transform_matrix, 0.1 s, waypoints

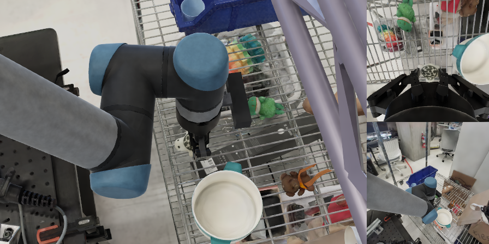R 569 3 45, -1 0 -100, -4 -100 0, 49. Camera 483 -336 912, 7 40 -91, 98 -18 0
matrix: 0.999 -0.035 -0.005 0.569 -0.035 -0.999 -0.003 0.003 -0.005 0.003 -1.000 0.045; gripper: 0.049

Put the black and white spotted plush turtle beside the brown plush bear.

matrix: 0.979 -0.204 -0.008 0.579 -0.205 -0.979 -0.018 0.000 -0.004 0.019 -1.000 0.078; gripper: 0.009
